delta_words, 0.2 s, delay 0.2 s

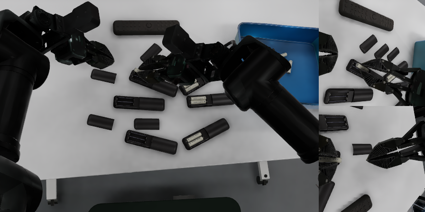R 73 829 381, -66 72 20, 28 -1 96, 10. L -14 819 402, 65 75 12, 19 0 -98, 0. Camera 872, 14 94 32, 99 -14 0

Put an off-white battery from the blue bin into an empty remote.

R down 4 tipaway 0 close 10 L tipaway 0
